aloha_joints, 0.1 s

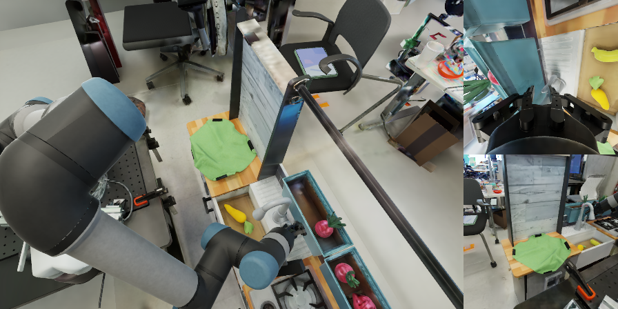R joints -228 -31 84 -156 -48 52, 718 -348 116, 62 32 -72, -79 18 -59, 32. Camera 473 -467 891, 17 48 -86, 94 -33 0
[-3.978, -0.547, 1.467, -2.730, -0.833, 0.899, 0.37]

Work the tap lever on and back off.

[-3.975, -0.541, 1.463, -2.727, -0.835, 0.901, 0.38]
